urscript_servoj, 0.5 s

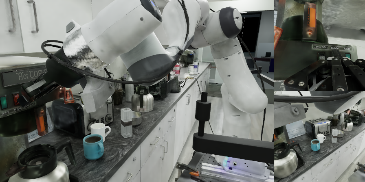R joints 33 25 48 -89 -78 125 83, 358 713 363, 75 35 -57, -43 90 -2, 0. Camera -83 899 492, 56 -79 -25, -82 -58 0
servoj([0.5693, 0.4369, 0.8457, -1.5447, -1.3632, 2.1782, 1.4425])
rq_move(254)

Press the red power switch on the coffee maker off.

servoj([0.5338, 0.3584, 0.8453, -1.7155, -1.4109, 2.2703, 1.6023])
rq_move(255)
